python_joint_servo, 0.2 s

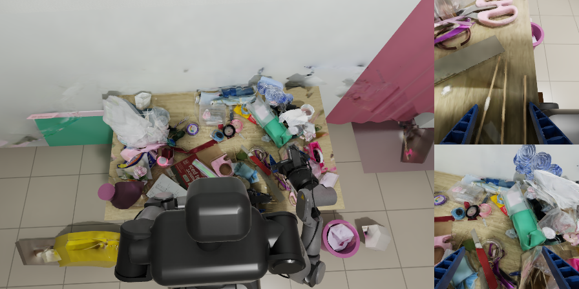R joints 17 -22 -34 -143 124 -71 70, 347 -321 270, 80 19 -56, 27 -96 5, 101. L joints -39 2 -77 -76 -146 -36 -81, 177 -249 12, 3 -70 -72, -100 -4 0, 64. Camera -19 -33 1363, 36 -1 -93, -5 -100 -1
right.servo_j([0.301, -0.392, -0.588, -2.502, 2.157, -1.234, 1.223])
right.gripper.move(0.101)
left.servo_j([-0.677, 0.033, -1.342, -1.324, -2.540, -0.628, -1.422])
left.gripper.move(0.064)

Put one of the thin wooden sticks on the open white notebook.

left.servo_j([-0.683, 0.023, -1.352, -1.300, -2.529, -0.610, -1.419])
left.gripper.move(0.063)
